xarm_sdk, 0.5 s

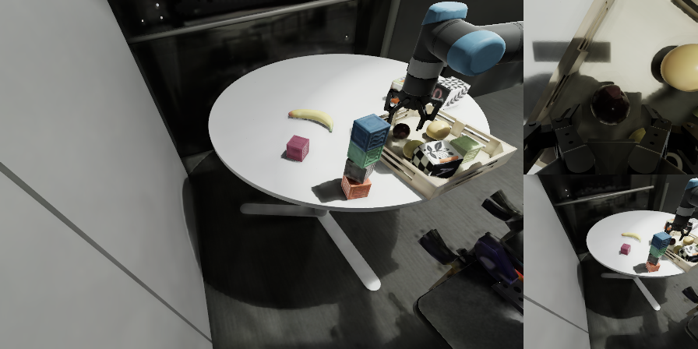R 565 -79 61, -1 1 -100, -85 -53 0, 68. Camera 151 544 533, 66 -23 -71, -42 -90 -9
arm.set_servo_cartesian([564.5, -78.6, 60.9, 179.8, 0.5, -58.1])
arm.set_gripper_position(678)

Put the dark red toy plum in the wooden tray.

arm.set_servo_cartesian([565.8, -79.2, 105.9, 179.9, 0.4, -58.1])
arm.set_gripper_position(676)
